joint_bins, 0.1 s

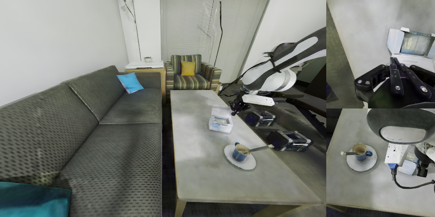R joints -11 88 6 -52 -1 147 7, 730 -79 120, 10 8 -99, 33 94 11, 4. Camera 266 471 521, 83 -13 -54, -17 -99 -2

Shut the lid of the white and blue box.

131 123 124 113 127 148 131 0
